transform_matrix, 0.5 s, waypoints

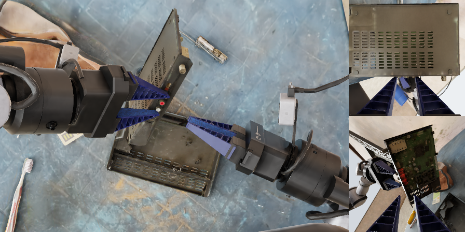R 317 -40 187, 59 80 13, 46 -20 -86, 28. L 349 11 224, 1 -81 -59, 49 -51 71, 37. Camera 163 18 1051, 19 -3 -98, -17 -98 0
right matrix: 0.665 0.461 0.588 0.317 -0.567 -0.201 0.799 -0.040 0.487 -0.864 0.128 0.187; gripper: 0.028
left matrix: 0.871 0.490 0.011 0.349 0.296 -0.507 -0.809 0.011 -0.391 0.709 -0.587 0.224; gripper: 0.037

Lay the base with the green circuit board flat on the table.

right matrix: 0.670 0.456 0.586 0.318 -0.573 -0.184 0.799 -0.038 0.472 -0.871 0.137 0.188
left matrix: 0.580 0.808 -0.106 0.403 0.229 -0.287 -0.930 0.002 -0.782 0.515 -0.352 0.239; gripper: 0.000
